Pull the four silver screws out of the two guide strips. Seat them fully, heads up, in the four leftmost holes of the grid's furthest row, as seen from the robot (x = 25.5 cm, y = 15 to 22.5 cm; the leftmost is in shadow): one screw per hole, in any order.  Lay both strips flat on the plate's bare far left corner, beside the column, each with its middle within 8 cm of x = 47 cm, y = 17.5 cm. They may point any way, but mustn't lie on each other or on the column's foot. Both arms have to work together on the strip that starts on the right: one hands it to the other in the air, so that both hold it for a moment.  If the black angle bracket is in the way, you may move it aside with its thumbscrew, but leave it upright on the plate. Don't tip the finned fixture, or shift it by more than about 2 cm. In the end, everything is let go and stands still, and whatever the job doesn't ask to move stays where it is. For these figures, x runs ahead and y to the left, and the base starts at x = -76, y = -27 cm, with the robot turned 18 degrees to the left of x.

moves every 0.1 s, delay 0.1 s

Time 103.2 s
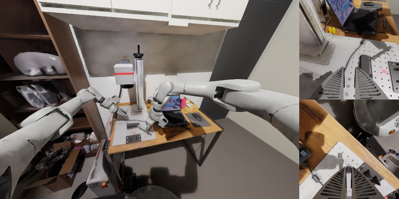C530 R494641367475596513448498415013e578544318 L441632408558578525540500408027e404546304 E500530

R499494503501482500500
R497495501501481500500
R498497498501481500500
R498497498501481500500
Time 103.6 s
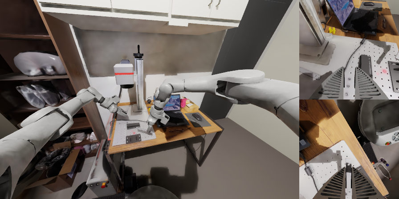C530 R494639367473596506472499404013e578536319 L441632408558578525540500408027e404546304 E500530

R498497499501481500500
R498497499501481501500
R499497499501481501500
R500498499501482500500
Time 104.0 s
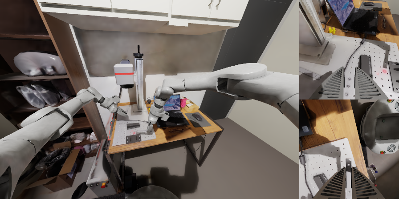C530 R493638366471596500499499400013e579532319 L441632408558578525540500408027e404546304 E500530

R499498499501482500500
R500499499501481500500
R501499499501481500500
R501500499500488499500e494494502
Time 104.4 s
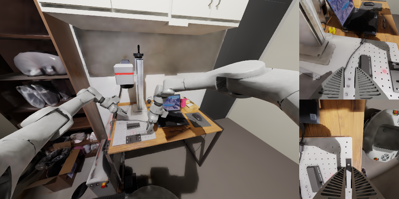C530 R493637365471596493525501403013e578530320 L441632408558578525540500408027e404546304 E500530

R501502499500496499500e495494501
hold
R501502499
R502503499
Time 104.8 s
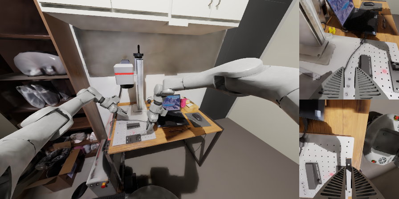C530 R493636365472596492532501405013e577528320 L441632408558578525540500408027e404546304 E500530

R502503498
R501502499
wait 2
L501500500e499502499
L504501499501500498500e496505496
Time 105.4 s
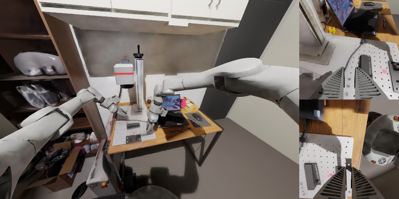C530 R493637365473596491532501405013e576528320 L441632408558578526540500408027e404547303 E500530

L508505495501500497500e492510491
L509506493502499497500e488515485
L511505490502498496500e484518480
L512507485502499496500e483519476
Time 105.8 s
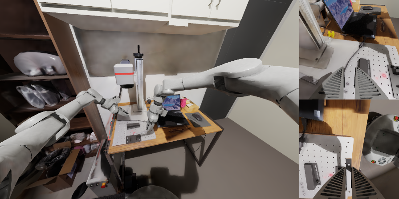C530 R493637365473596492532501405013e576528320 L446632407561574528541501409027e400550299 E500530

L513507480502499496500e483519473
L515505475502499496500e481518469
L516505468501500497500e481516467
L518505463500501498500e482513466
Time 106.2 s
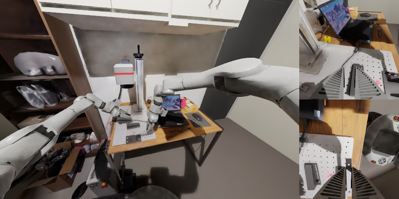C530 R493637365473596492532501405013e576528320 L453631399566568532542502409027e393557288 E500530

L520504459500501498500e483509466
L522503455499502499500e484505466
L523505450498503501500e485502468
L524504450498504501500e487499471
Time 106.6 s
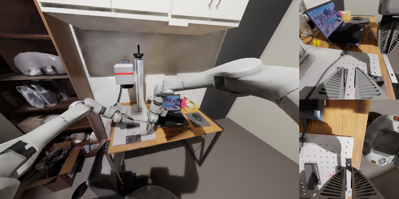C530 R493637365473596492532501405013e576528320 L463630384569566531539502408027e387560275 E500530

L523505450498504501500e489497474
L520504455498504501500e491495478
L517505460498504502500e493495483
L512504470499503502500e495496488
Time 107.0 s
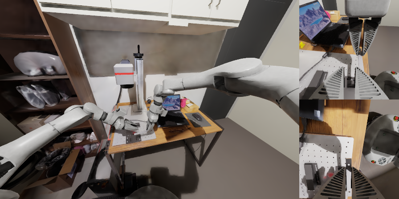C530 R493637365473596492532501405013e576528320 L473630366570567525534501406027e383559266 E500530

L507503481e497497492
L501502492e499499497
L499501498
hold
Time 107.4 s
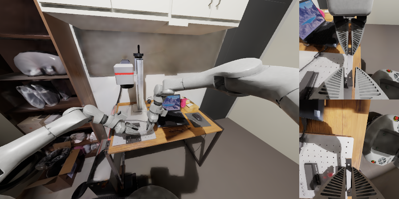C530 R493637365473596492532501405013e576528320 L476631359570568523532500405027e382558263 E500530

hold
L499500501
L499500501
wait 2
L500502501
L500504501
L501505501
L501505501
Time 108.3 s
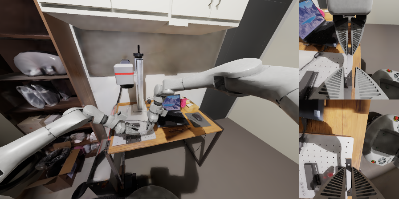C530 R493637365473596492532501405013e576528320 L476632359569568523532500405027e382559262 E500530

L501505502
L500505502
L500504502
L500503502
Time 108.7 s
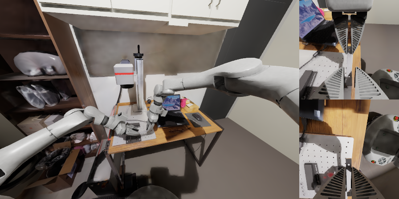C530 R493637365473596492532501405013e576528320 L476633359569568523532500405027e382560263 E500530

L501503501
L501503502
L501504501
L500503502
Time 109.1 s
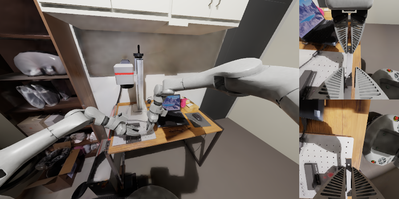C530 R493637365473596492532501405013e576528320 L476634359569568523532500405027e382560263 E500530

L500503502500499500500
L501504501
L501504500
L501504500
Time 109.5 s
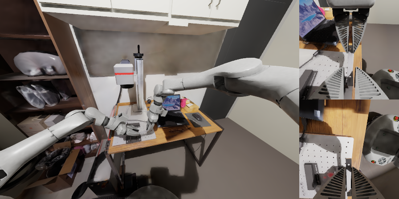C530 R493637365473596492532501405013e576528320 L476635359569568524533500406027e383561263 E500530

L501504500
L501503501500500500481
L500502501500500500481
L500501501500500500495
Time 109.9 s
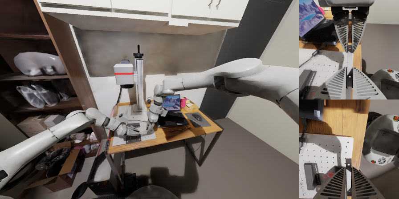C530 R493637365473596491532501405013e576528320 L477636359569568524533500406014e383561263 E500530

hold
hold
hold
L499501500500500500504
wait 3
R500500500500500500523
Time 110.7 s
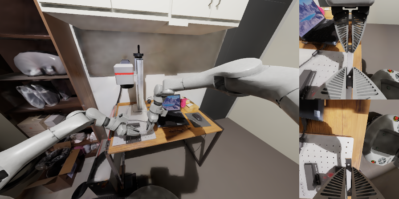C530 R493637365473596491532501405013e576528320 L477636359569568524533500405014e383561263 E500530

R500500500500500500523
R500500500500500500514
hold
hold
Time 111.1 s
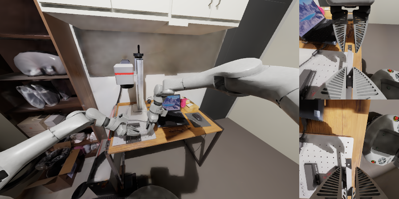C530 R493637365473596491532501405035e577528320 L477636359569568524533500406014e383561263 E500530

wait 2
R504492502
R508484503
R522471508
R534462511
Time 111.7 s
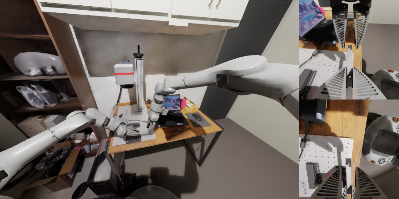C530 R496632365473596491532500405035e578525319 L477636359569568524533500406014e383561263 E500530

R525476510e514477494
R509492506e503487498
R499496503
R499498502
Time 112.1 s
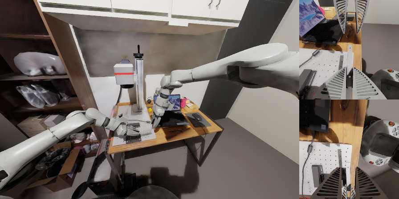C530 R503625368473596491532500405035e583519318 L477636359569568524533500406014e383561263 E500530

R499499501
hold
L497498513501497500500e501503502
L486492548506489499500e506511506
L469483591511477498500e512521511
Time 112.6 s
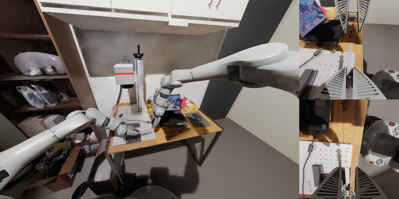C530 R503625368473596491532501405035e583519318 L475636364568567528536502407014e384563264 E500530

L450477619513468496500e519529518
L432476628512462495500e527533525
L419483621509457493500e535534531
L419499600504457492500e541531534
